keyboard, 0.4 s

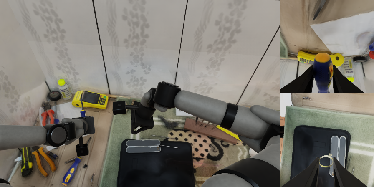R -16 621 366, -37 91 -17, -8 15 99, 21. L -231 702 439, -13 78 61, -99 -4 -17, 28. Camera 792, 1 75 66, 100 -1 0

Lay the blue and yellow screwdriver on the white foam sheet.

R> d12 f50 s22 i4 q2 l8 x4 L> a26 f14 w11 k13 q7 l5 x28
